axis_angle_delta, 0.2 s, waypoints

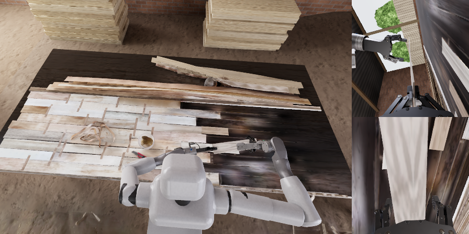R 392 -441 152, 41 9 -91, 89 19 42, 72. L 355 -229 122, 21 -98 0, 19 4 -98, 3. Camera -95 41 1256, 51 1 -86, 7 -100 2

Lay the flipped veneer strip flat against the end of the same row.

right position: -0.2 -0.4 -0.4; rotation: -0.25 -0.81 -0.52 0.7; gripper: 7.2
left position: 0.0 0.0 -0.1; rotation: 0.28 -0.96 0.00 6.9; gripper: 0.0
